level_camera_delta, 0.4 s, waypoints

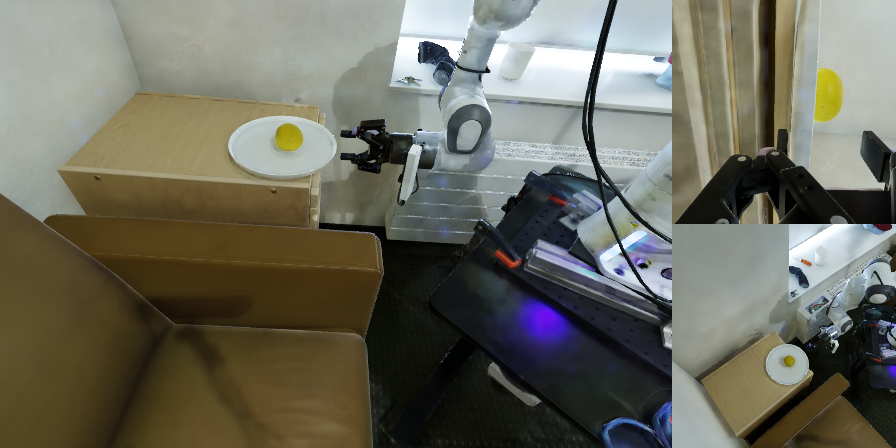R 50 453 686, -99 7 12, -7 -100 0, 56. Camera 449, 5 73 68, 100 -7 0

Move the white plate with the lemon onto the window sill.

R494515500500496507501
